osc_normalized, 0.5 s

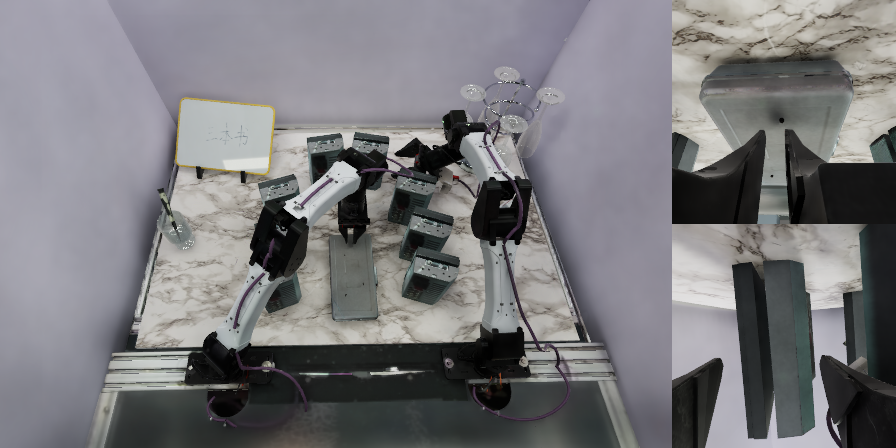R 535 -141 92, 12 68 -72, -97 22 5, 82. L 315 8 67, -5 2 -100, -1 -100 -2, 18. Camera -146 61 940, 50 -1 -87, -2 -100 1

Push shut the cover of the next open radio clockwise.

[0.000, 0.002, -0.001, -0.002, -0.005, -0.001, -0.80, 0.002, 0.017, 0.001, 0.004, 0.006, 0.013, 0.62]
